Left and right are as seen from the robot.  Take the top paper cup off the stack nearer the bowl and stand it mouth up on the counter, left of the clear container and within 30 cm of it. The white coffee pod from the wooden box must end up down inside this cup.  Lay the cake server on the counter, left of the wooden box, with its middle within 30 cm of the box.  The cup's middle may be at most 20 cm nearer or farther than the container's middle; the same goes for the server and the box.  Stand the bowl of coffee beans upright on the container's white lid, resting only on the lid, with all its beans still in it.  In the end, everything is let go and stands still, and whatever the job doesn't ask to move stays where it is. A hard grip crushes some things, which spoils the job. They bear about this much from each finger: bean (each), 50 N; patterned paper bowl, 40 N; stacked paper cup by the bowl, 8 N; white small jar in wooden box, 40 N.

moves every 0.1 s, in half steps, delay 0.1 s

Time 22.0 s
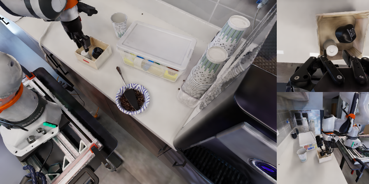C563 R431645381501600497582498442046e410489315

R495492493506500502500
R495492493506500502500
R497494495
R497496497
hold
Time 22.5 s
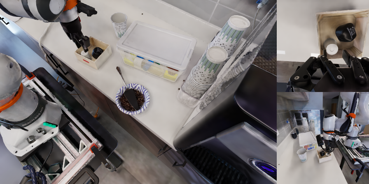C563 R430644380500600500582500442046e410489314

hold
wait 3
R502508501
R503514500500504500500
R503516500
R501522498498504499500
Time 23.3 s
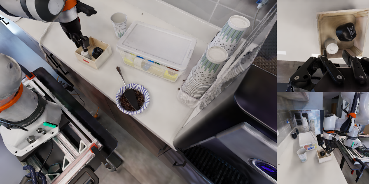C563 R430644380500600501581501442046e410489313

R501528498498504499500
R503528500
R502530501
R500530503
R500528503
